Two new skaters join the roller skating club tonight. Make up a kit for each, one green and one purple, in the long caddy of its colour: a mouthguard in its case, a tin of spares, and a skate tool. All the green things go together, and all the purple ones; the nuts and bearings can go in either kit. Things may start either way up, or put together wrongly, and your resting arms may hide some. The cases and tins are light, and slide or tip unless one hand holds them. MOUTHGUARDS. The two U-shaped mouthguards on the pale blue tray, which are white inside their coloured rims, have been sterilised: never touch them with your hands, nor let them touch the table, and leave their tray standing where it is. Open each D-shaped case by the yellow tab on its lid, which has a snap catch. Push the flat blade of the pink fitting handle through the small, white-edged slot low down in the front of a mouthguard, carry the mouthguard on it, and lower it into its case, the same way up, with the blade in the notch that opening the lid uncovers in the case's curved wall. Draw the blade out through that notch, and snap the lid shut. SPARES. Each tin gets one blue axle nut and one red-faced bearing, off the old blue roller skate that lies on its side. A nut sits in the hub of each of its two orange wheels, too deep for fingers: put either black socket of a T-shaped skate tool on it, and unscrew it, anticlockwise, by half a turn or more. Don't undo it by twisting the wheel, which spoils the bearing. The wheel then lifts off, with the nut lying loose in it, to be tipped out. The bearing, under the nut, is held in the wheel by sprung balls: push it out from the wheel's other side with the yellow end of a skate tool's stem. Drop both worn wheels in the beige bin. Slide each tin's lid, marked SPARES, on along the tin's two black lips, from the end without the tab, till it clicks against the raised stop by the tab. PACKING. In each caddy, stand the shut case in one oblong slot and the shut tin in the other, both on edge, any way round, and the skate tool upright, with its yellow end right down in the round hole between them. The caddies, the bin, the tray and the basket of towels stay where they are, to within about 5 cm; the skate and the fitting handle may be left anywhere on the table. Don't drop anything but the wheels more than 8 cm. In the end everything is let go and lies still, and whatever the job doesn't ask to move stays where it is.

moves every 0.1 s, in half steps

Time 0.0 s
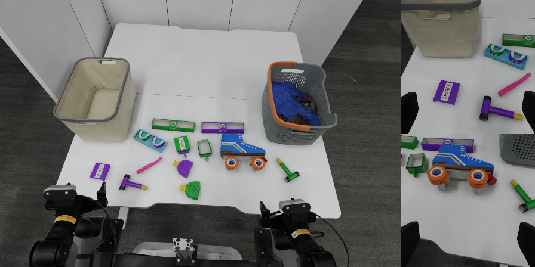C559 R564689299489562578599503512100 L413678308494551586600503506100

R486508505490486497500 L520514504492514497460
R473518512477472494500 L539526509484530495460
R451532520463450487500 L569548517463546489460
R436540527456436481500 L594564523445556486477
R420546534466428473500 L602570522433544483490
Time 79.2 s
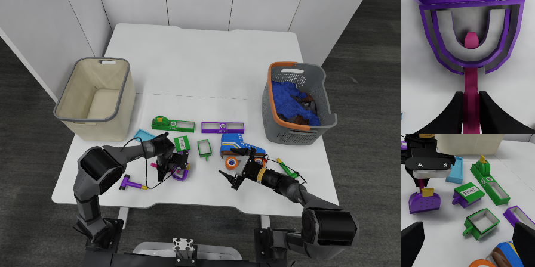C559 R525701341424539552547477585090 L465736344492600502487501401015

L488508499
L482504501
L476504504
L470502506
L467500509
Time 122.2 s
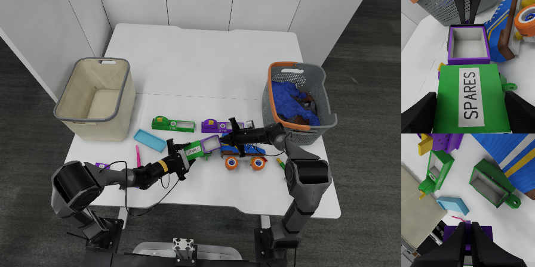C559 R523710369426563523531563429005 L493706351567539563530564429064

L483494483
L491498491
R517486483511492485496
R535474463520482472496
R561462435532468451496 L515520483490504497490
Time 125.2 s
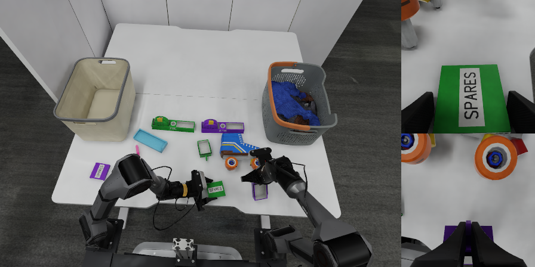C559 R558712327500598521598496518005 L518739323584551518520502402075

L498502500498498502513
hold
hold
hold
hold
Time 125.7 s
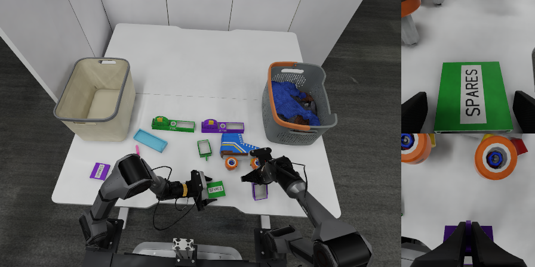C559 R558712328500598521598496518005 L517739323583553519521502402082

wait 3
R486496505506480494496 L492480497
R473492508509460487496 L481464493
R453486516516430479496 L455444489500498504500
R440480523522408472496 L433434485501496512500
R428474528526394468496 L403440487502490524500
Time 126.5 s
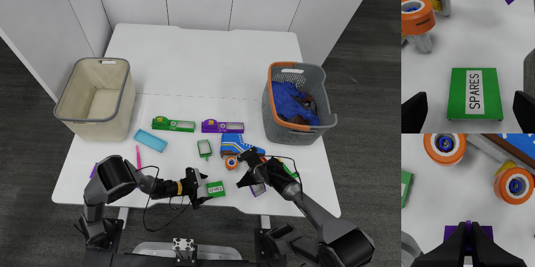C559 R550709330501595530582482554005 L510728323581554522524503403082

R424472528529390464496 L381450489503482534500
R420472528531392462496 L367458494501476536500
R418474528531394460496 L361462496499470536500
R416476528533394455496 L359462499496468530500
R412478529533394453496 L359460497494464527500
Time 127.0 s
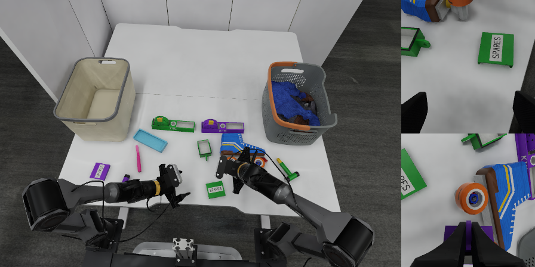C559 R534703335494587549516452587005 L485716323563568537540511409082

R410486529532396449496 L359460497491462519500
R408494529532398447496 L359460497489458515500
R406508529532400441496 L357458495487450509500
R404518529529402438496 L357456493484448505500
R404540529527402434496 L355456493478438504500
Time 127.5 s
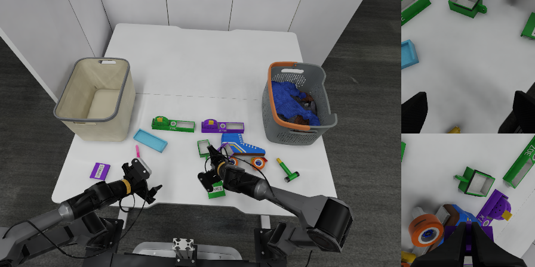C559 R515703342486579559440446558005 L456704324543575551569509428082

R404556529525404432496 L357454495474432502500
R406580527519406430496 L385458495476440502500
R408598527517410429496 L409464493478450502500
R420604524511420437496 L449480494486474501500
R431606519510430443496 L478492496494490500500
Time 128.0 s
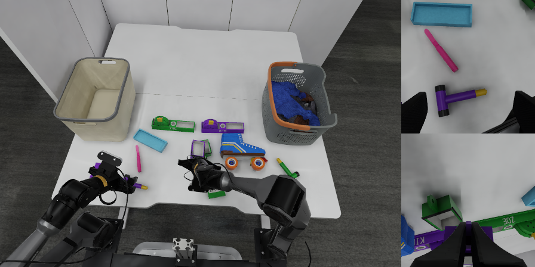C559 R496721348485580559402481501005 L435696323524581553591500459082

R449588514507446457496 L496498496
R463572509503460466496
R476548506502474478496
R488532503501484486496
R496524500501492492496
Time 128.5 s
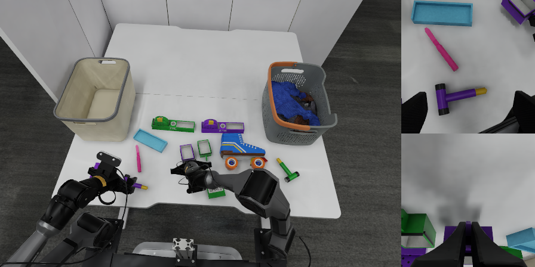C559 R490732349486581556402498478005 L435696323524581553591500459082

R500522500500496496496
R502528500
R504534500
R508538499
R510536499
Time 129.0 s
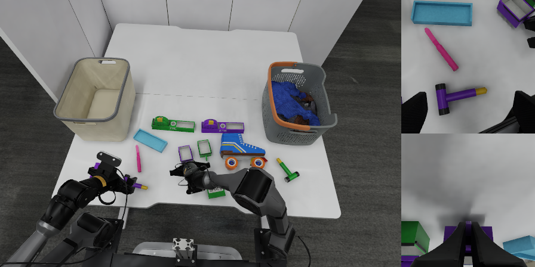C559 R488736350484581557403498476005 L435696323524581553591500459082

R512528497
R512522497
R514516497
R514516497
R514514497500502494496
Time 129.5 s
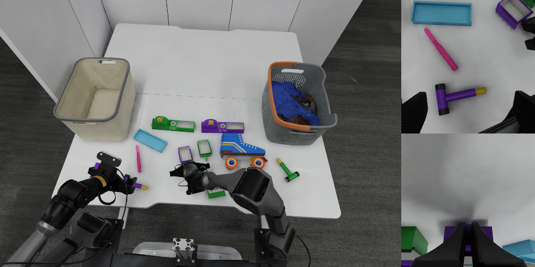C559 R488737350484581557403498475005 L435696323524581553591500459082

R514514497500502494496
R512512497
R510506499
R508502501
R504500502
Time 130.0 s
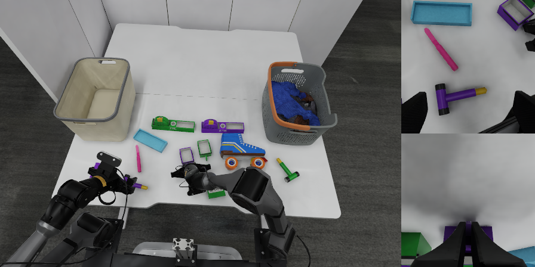C559 R490739349486581556403500476005 L435696323524581553591500459082

hold
hold
hold
R500500500500500500519
R500500500500500500519
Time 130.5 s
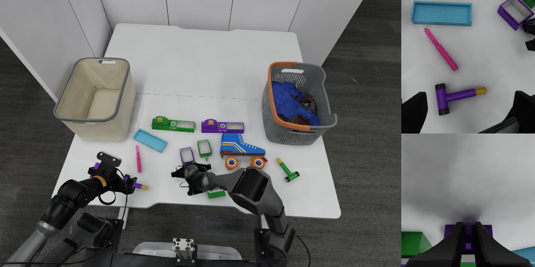C559 R490739349486581557403500476016 L435696323524581553591500459082

R500500500498500500513
hold
hold
hold
hold
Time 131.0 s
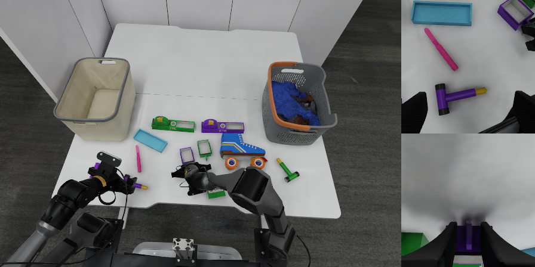C559 R490739349487582556403500477023 L435696323524581553591500459082

hold
hold
hold
R496498500
R496498502
hold
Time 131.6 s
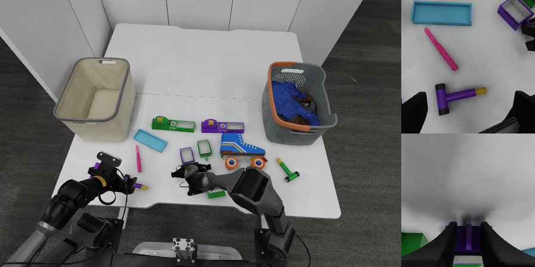C559 R490739349487582556403500477023 L435696323524581553591500459082

hold
hold
hold
R501478492 L502512502489484493460
R503458484 L502524504479470486460
R504440478 L504544506462444477471
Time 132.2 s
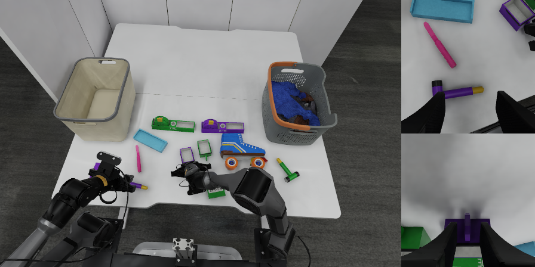C559 R490735349486582556403499477023 L436698323523584550594494467045

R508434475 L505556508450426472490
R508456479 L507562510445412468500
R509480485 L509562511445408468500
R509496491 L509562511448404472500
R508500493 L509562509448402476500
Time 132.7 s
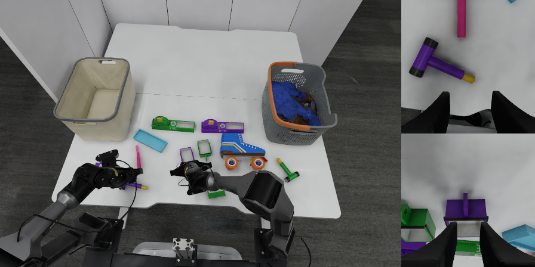C559 R490729347485582556403498477023 L437710324516595527592476530039

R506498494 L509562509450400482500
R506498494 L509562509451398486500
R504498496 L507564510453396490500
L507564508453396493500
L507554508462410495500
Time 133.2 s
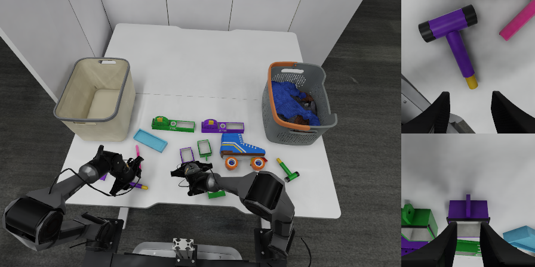C559 R491728346487582556403500477023 L438723326513599503548491587039

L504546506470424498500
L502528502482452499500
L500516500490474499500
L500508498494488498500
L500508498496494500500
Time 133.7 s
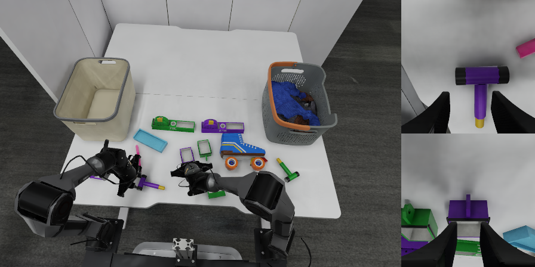C559 R491728346487582556403500477023 L439726326513599497525500597039

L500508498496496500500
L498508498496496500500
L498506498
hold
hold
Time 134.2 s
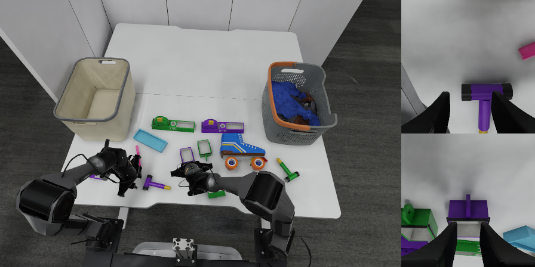C559 R491728346487582556403500477023 L439727326513599496524501597039

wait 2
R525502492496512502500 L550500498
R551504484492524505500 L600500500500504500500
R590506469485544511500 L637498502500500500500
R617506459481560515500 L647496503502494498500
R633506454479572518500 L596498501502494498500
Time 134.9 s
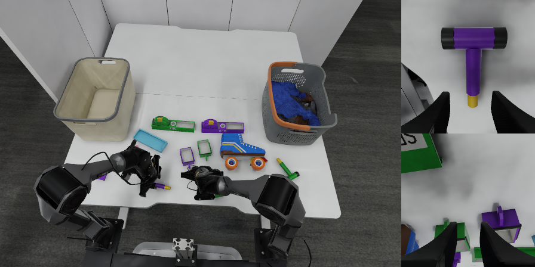C559 R505728339495585552400494499023 L460728326514599495522501597039

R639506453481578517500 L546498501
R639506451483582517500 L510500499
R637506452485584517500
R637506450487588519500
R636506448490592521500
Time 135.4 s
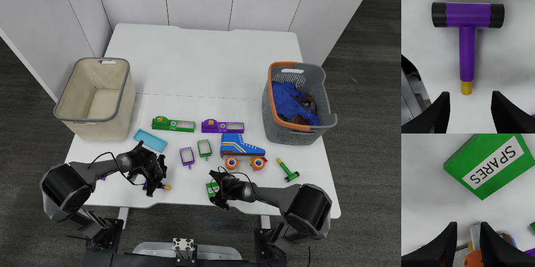C559 R534728329511591541417486554023 L464728327515599496521500598039

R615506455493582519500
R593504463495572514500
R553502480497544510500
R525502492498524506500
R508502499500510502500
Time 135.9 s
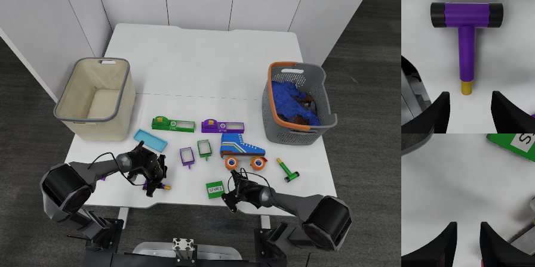C559 R548729323518593533442482580023 L464728327514599497522500598039

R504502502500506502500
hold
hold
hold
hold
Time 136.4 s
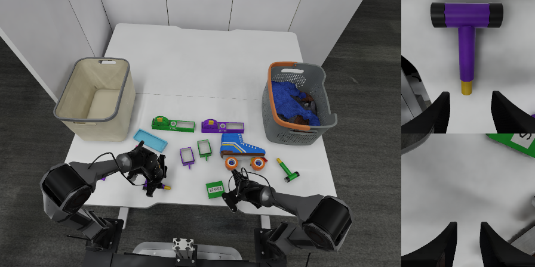C559 R549729323518593533444482581023 L464728327514599497522500598039

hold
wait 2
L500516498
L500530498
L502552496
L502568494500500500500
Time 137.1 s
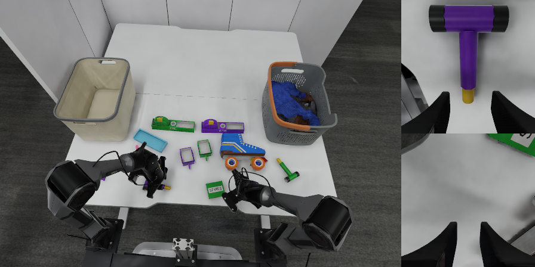C559 R549729323518593533444482581023 L463732326513599496522501598039

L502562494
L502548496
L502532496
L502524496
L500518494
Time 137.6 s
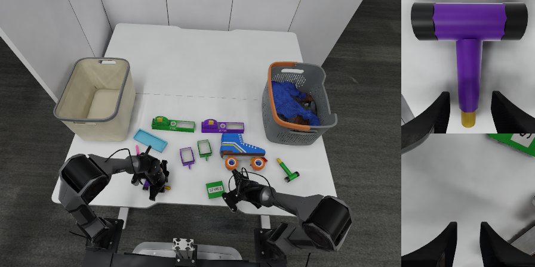C559 R549729323518593533444482581023 L464740326513599496522501598039

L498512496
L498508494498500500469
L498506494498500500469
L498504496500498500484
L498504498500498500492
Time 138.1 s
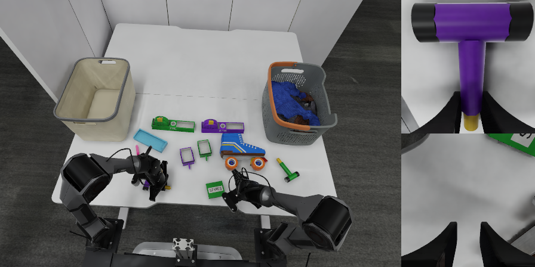C559 R549729323518593533444482581023 L464741326513599496522501597018

L498504496500498500492
L498504496500500500492
L498504496
L498504496
L498504496
L498504496
L498504496
L498504496
L498504496
L498504496
R480484504501516514527 L498492496
R460468507504530530527 L496480498
R429440515506556554513 L485460483500510496490
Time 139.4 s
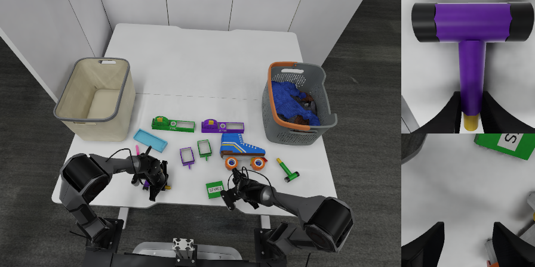C559 R545727323513594532455477586049 L464740326514599496523501597018

R407416523507574570500 L476440472503520492490
R396400524500584578500 L462428453511540483490
R393394522492586581500 L455424441518552477490
R391390518480584582500 L464422443530562470490
R389388518472582582500 L474422450540566467490
